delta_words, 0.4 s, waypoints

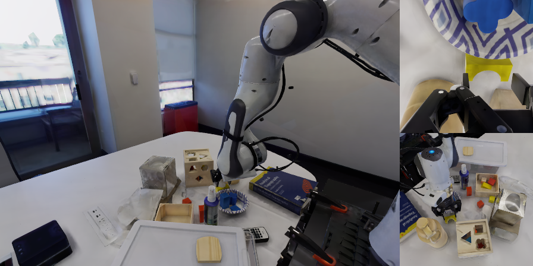R 102 539 752, -8 95 29, -96 0 -27, 57. Camera 590, 0 36 93, 100 1 0

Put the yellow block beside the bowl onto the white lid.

R left 5 down 25 away 5 open 26
